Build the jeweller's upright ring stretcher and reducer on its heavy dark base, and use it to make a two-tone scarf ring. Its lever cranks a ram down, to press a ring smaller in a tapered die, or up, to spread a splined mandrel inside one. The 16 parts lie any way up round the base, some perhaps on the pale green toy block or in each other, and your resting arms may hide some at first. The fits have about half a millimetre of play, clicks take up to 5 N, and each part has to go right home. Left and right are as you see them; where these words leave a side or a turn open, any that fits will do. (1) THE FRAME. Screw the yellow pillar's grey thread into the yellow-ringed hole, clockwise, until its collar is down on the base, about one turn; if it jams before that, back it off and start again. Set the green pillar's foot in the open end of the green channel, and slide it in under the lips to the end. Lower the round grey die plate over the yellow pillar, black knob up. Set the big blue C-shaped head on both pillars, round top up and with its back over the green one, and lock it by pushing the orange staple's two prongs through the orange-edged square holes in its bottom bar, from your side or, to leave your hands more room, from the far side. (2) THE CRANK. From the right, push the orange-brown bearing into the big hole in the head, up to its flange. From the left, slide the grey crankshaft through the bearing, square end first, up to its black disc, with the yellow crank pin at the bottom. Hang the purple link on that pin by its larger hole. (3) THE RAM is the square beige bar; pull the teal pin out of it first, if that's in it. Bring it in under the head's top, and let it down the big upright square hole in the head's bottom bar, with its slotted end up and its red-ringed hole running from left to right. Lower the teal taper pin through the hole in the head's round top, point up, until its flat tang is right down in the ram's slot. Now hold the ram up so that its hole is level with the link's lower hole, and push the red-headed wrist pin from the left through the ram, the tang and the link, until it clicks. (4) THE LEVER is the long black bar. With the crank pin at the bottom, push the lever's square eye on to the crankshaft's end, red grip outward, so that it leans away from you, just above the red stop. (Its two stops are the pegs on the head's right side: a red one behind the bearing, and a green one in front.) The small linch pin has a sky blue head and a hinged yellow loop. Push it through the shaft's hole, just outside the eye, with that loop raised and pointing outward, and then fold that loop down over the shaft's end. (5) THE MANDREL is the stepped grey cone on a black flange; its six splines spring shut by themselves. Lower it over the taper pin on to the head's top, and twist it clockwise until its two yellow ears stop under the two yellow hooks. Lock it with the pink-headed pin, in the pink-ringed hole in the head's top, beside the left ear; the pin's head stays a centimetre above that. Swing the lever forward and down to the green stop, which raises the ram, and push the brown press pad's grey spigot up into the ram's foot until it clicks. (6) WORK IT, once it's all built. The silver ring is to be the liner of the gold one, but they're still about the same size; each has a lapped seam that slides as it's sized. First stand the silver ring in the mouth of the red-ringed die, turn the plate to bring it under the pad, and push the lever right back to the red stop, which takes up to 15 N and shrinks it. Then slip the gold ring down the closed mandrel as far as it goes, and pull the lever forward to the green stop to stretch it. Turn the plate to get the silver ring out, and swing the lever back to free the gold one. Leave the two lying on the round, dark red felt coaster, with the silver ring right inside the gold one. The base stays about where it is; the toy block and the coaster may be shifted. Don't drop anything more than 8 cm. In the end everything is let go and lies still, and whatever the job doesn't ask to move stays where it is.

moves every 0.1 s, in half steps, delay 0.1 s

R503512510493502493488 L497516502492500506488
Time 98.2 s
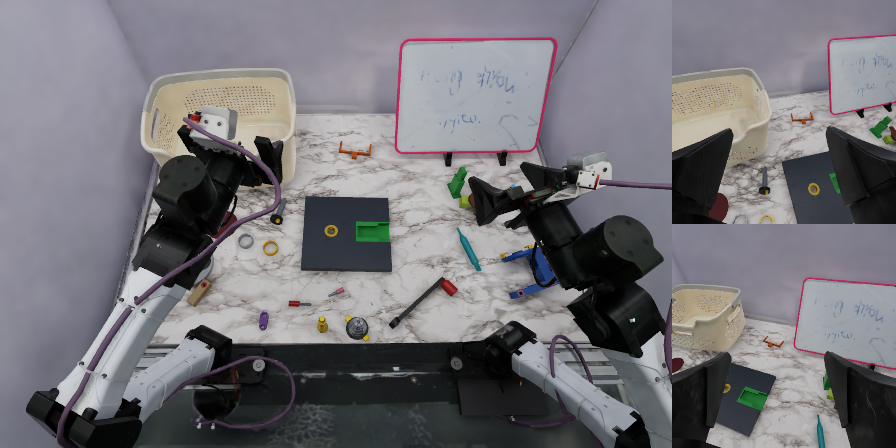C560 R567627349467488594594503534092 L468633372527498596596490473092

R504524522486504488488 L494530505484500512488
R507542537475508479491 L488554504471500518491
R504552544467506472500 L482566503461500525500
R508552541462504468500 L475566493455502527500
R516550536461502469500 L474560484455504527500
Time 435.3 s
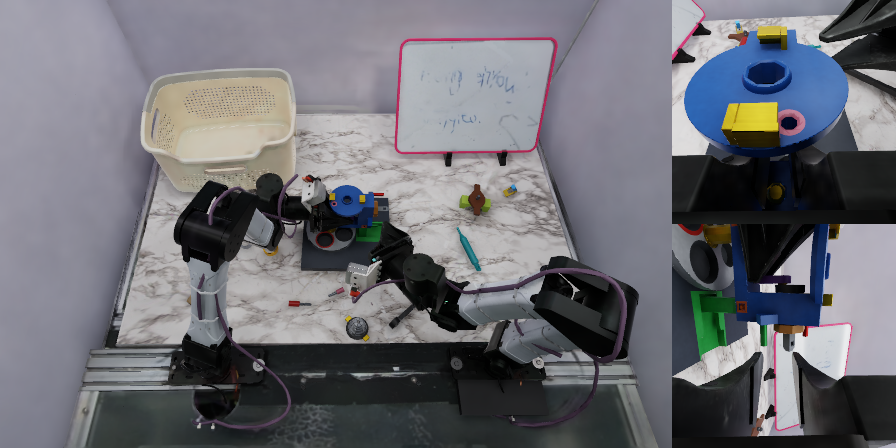C560 R529700362447523581497403525030 L514707374600501498498501400017

L493500500
L494500499
L494500499
L494500499
hold
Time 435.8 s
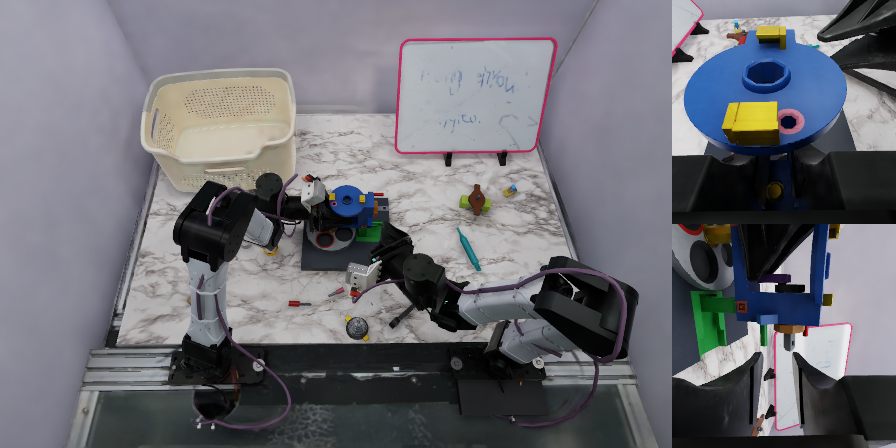C560 R529700362447523581497403525030 L513707374600501498498500400017

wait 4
L504500499
L510500500
L511500502
L511500502
L512500503
L512500506
L512500506
L512500506
L513500508
L513500508
L512500506
L510500507
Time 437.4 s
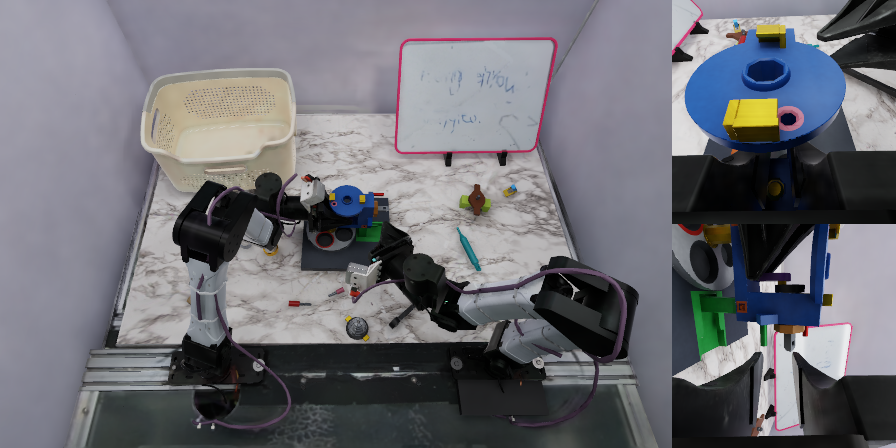C560 R529700362447523581497403525030 L514707374600501498498500400017

L507500507
L503500508
L502500506
L502500506
L501502504
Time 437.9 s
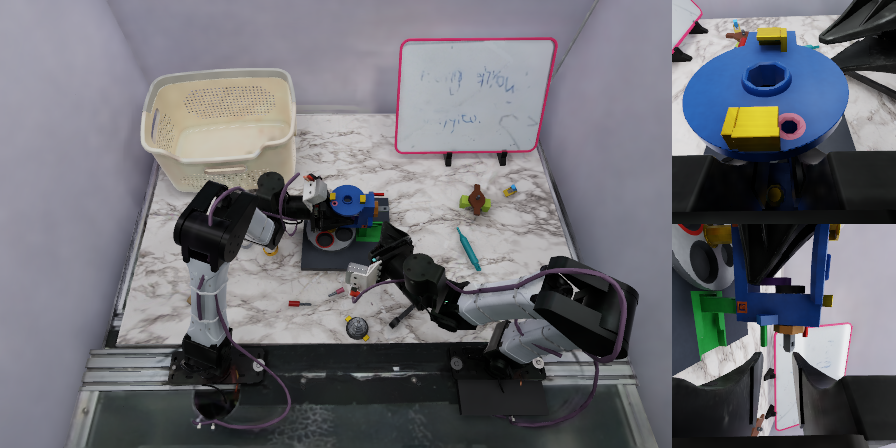C560 R529700362447523581497403525030 L514707374600501498498499400017

L501500504
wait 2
L497502507
L496502508
L495502511
L495502511
L495500511
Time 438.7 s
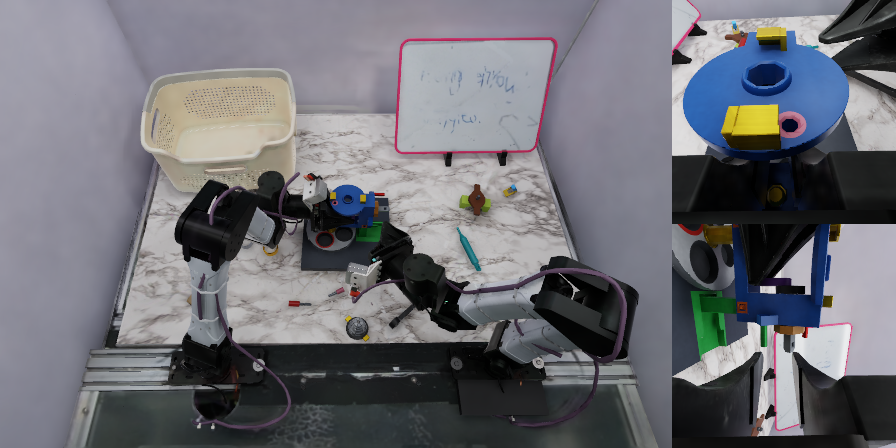C560 R529700362447523581497403525030 L515707375600501496496500400017

L495502511
L495502511
L496502508
L495502511
L496502508
L497502507
L499502506
L499502506
L499502506
L501502504
L501502504
L501502504
L501502504
L499502506
L499502506
L501502504
L500502503
L499502506
L497502507
L497502507
L497502507
L497502507
L497502507
L497502507
L497502507
L497502507
L497502507
L497502507
L497502507
L497502507
L497502507
L497502507
L497502507
L497502507
L497502507
L497502507
L497504507
L499506508
L499506508
L499508508
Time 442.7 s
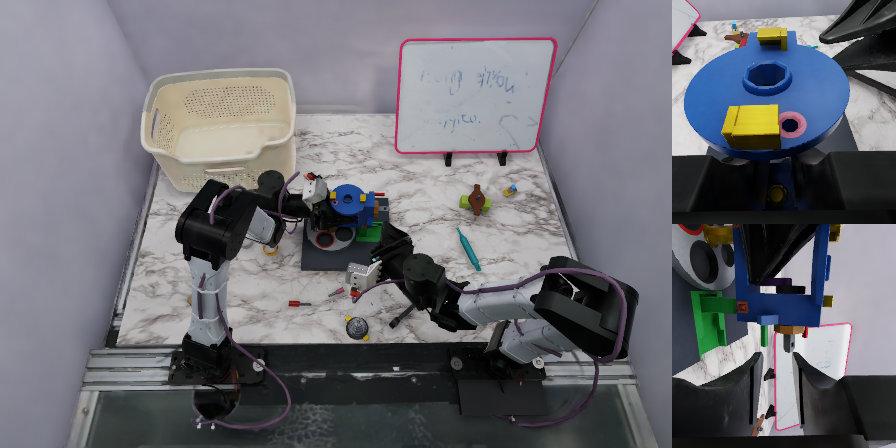C560 R529700362447523581497403525030 L515707375600501495495500400017

L499506508
L499504508
L499506508
L500506510
L502506506
L503504505
L503504505
L502504506
L501504509
L501504509
L501504509
L501504509
L501504509
L500504510
L500504510
L500504510
L500504507
L500504507
L501504509
L501502504500496500520
L500500500500496500520
L498502501500496500518
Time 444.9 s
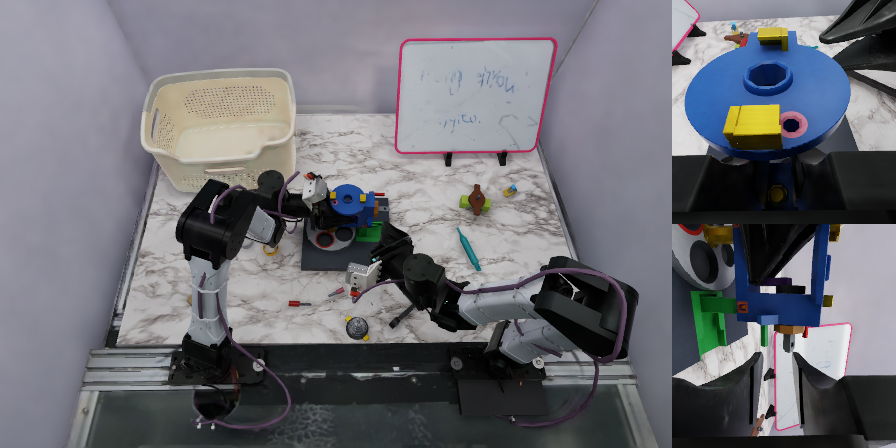C560 R529700362447523581497403525030 L515707376600500499499500400034

L497500490
L498500484500506500500
L499500481500508500500
L497500482500508500500
L497500482500508500500
L498500484500508500500
L500500483500508500500
L498500484500506500500
L500500486500506500500
L498500487
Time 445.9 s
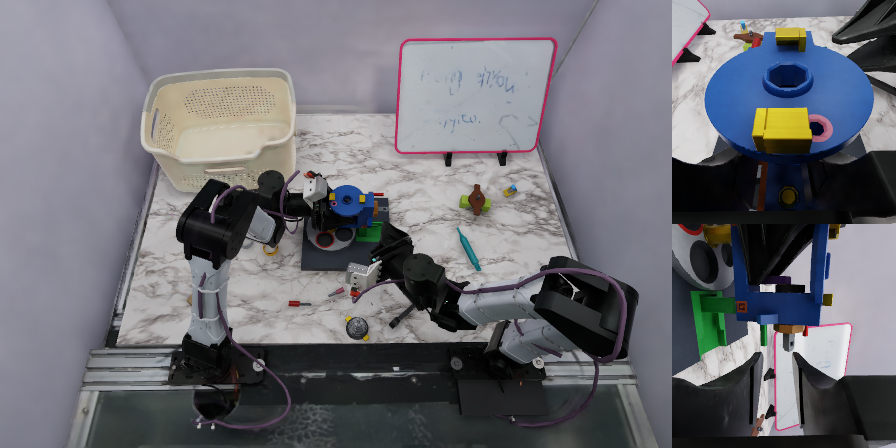C560 R529700362447523581497403525030 L515707377600500499499500400036

L497500490
L499500491
L498500494
hold
hold
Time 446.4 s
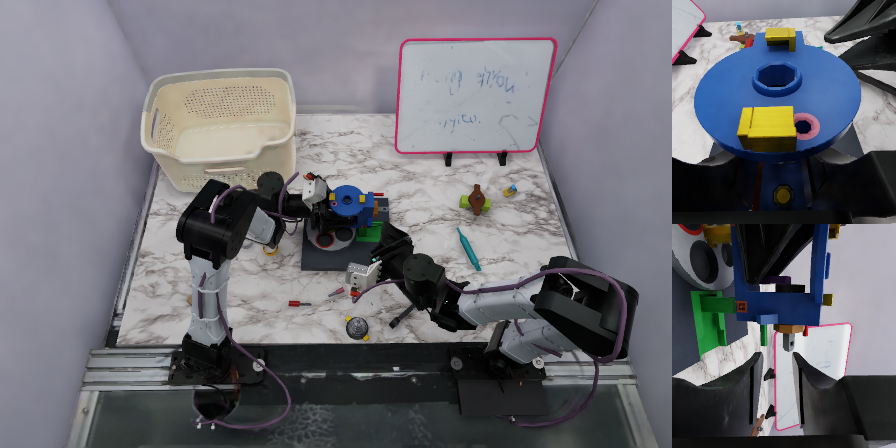C560 R529700362447523581497403525030 L514707376600500498498501400036

hold
R505490506499504508500 L492500496
R512478513499508516500 L484500494497504500500
R526468526495516528500 L477500495
R536458533494522539500 L472498498
R543458536491524546500 L462500502
R546458536491524549500 L456500507
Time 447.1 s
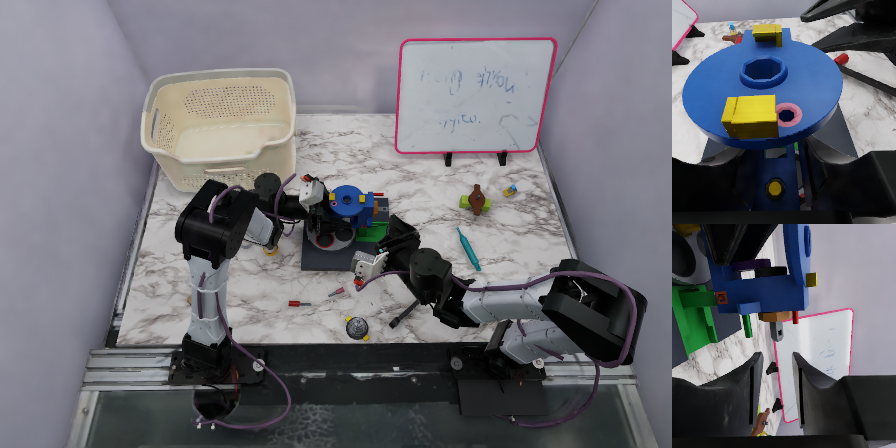C560 R534695366452517586513404526030 L512707374600500494494501400036

R543460536489522550500 L457500509
R538462536488518553500 L460500509
R526468536487510554500 L463498510
R514470539485500555500 L463498510
R492472540486486552500 L471496514497492502500
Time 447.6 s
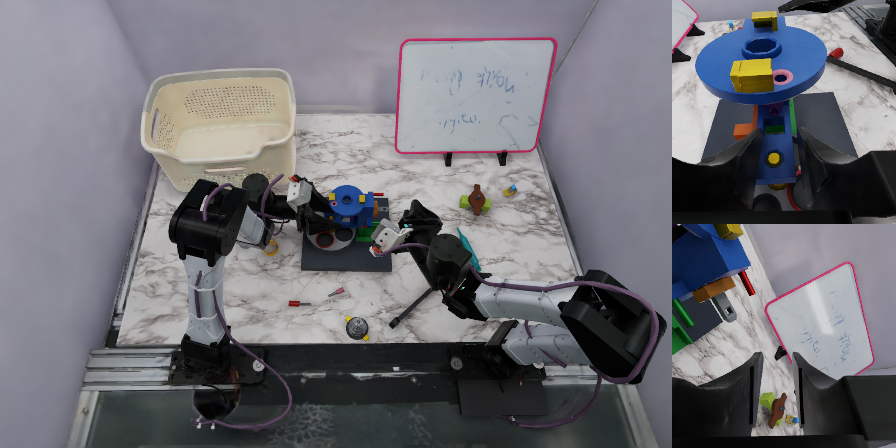C560 R545690373462510592544414527030 L506707374600500493493502400036

R476474539486474552500 L478494521497490502500
R460478534487462547500 L485492523494488502500
R449484529487454544500 L487490529497486502500
R446486524486448539500 L487488534498486501500
R447482518486444539500 L487486537498484501500
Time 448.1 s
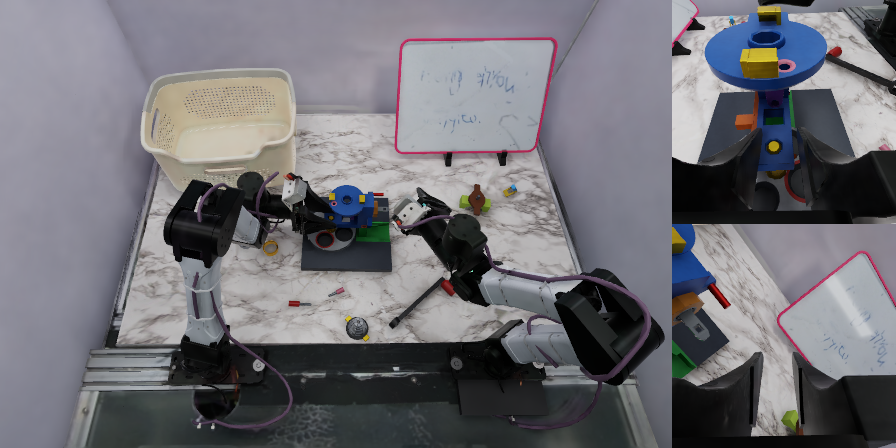C560 R545690381449508586559431541030 L504707374600501494494497400036

R453476509488442538500 L486484539501482502500
R455474503488440535500 L487482544501482502500
R461478494488438531500 L486480549501478502500
R466480487487436529500 L484476553501478502500
R472486478487436524500 L484472556504476502500
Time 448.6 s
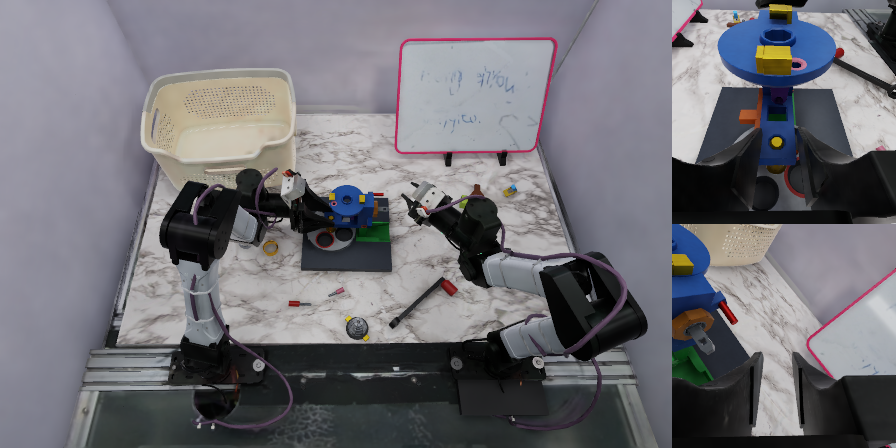C560 R543691384428504569558448563030 L502707375600502498498493400036

R476490470488434521500 L482470560504476502500
R476498460491432514500 L483466562507476503500
R480502455493432510500 L484462560510476503500
R481508450496430505500 L484458563510478503500
R484514447500430503500 L484456563512478503500
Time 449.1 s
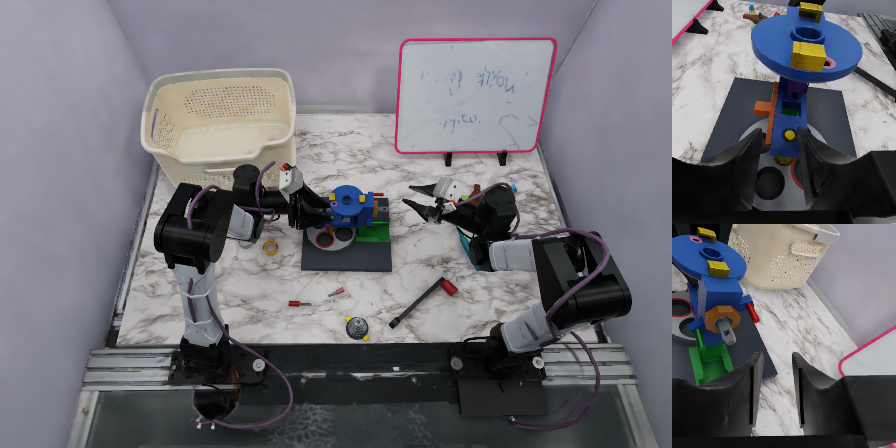C560 R543692380409500542538458582030 L500706379600505507507487401036

R465530454507432500500 L481456563511478505500
R444546464510436497500 L480460558511478505500
R451536473510452497500 L485462550512482503500
R464516481509468499500 L483462552512482503500
R483496487510482500500 L483462552512480503500
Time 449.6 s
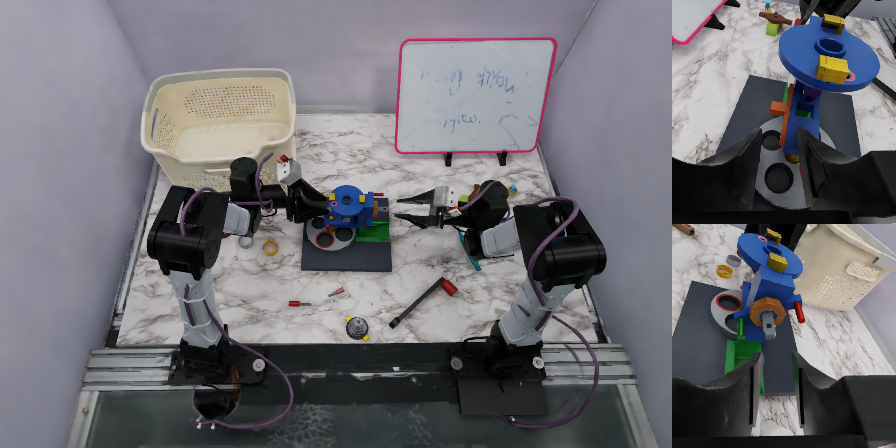C560 R537700375401500514512458590030 L499705383599507513514484402036

R491492494507488500500 L480456554513480505500
R492496496504492499500 L478452555513480505500
R492500499502492499500 L479452557513480505500
R492502499 L476454556513480505500
R494506499 L471456555510476507500
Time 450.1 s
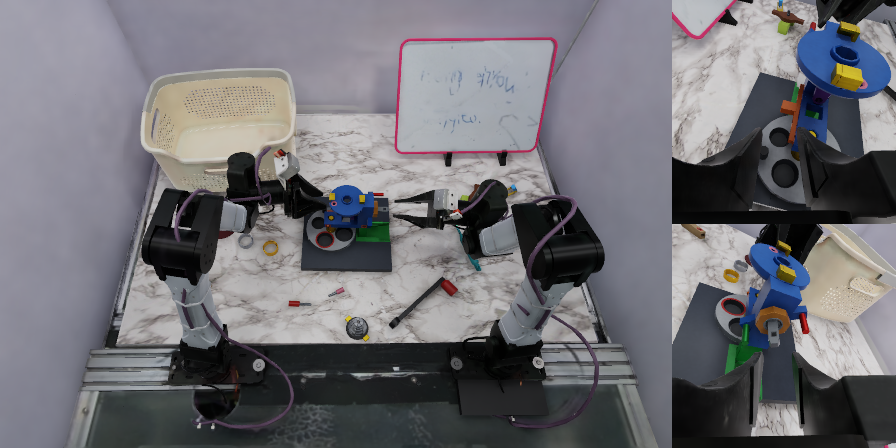C560 R537698375400499509509452588030 L496703386598510519521481404036

R498508497 L465452557510472510500
R500510497 L460448558509470513500
R500506500 L457446560508470514500
R500504500 L455454557506470515500
L453462551504470516500
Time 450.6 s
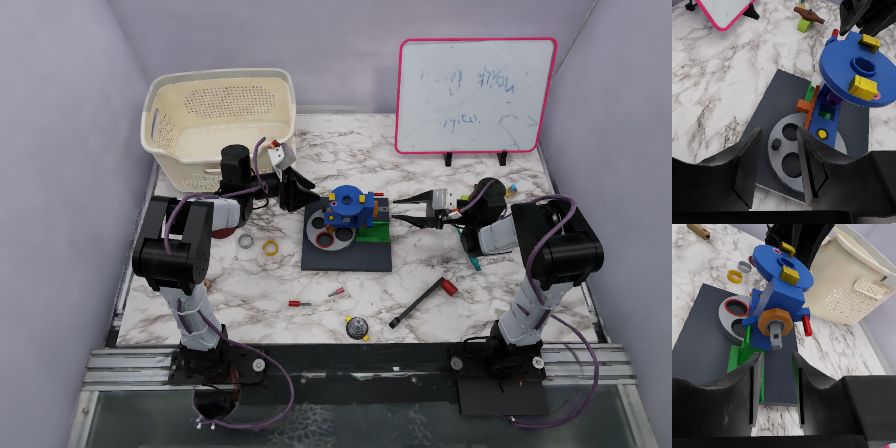C560 R536699375400500508507454589030 L492699390594517530533479408036

L451468545503470518500
L450468543503472518500
L449470542504472519500
L446472538504474519500
L447476533504474519500
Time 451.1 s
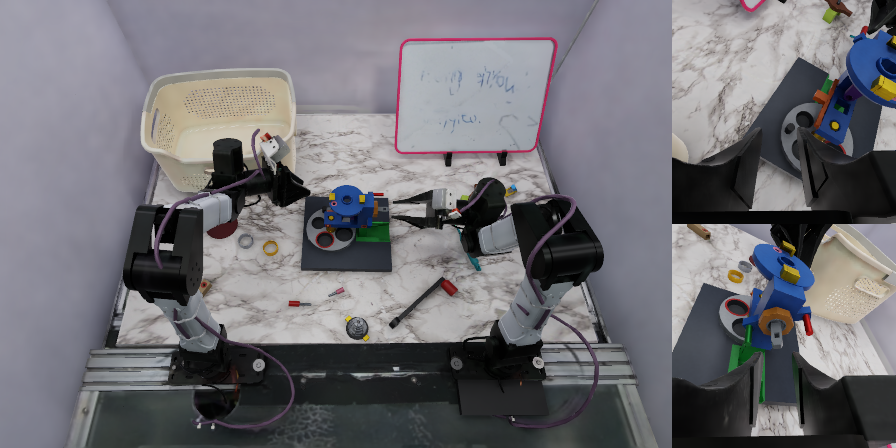C560 R536699374400500508507454589030 L485700392587528540547476415036

L450474533506478518500
L456472534508480519500
L460470534512484516500
L463470531512486516500
L465468530512486513500
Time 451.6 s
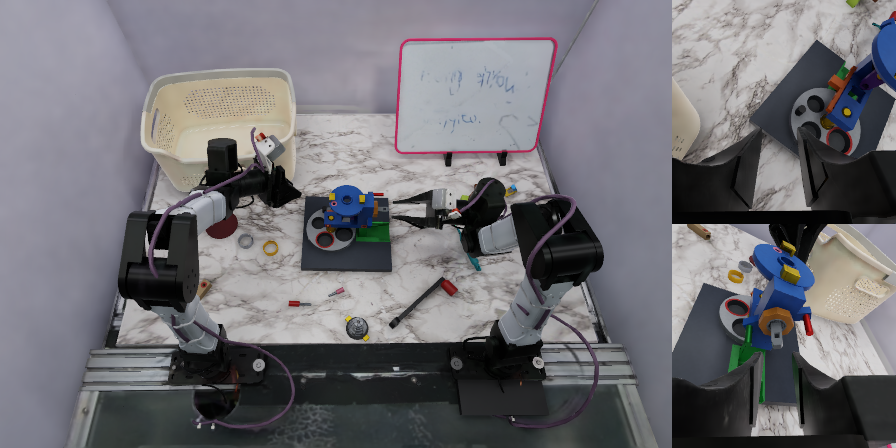C560 R536699374400500508507454589030 L479702392581537545555474421036

L465466530512486513500
L469464532514488512500
L475460533517490510500
L478458535519492509500
L481456536520494508500
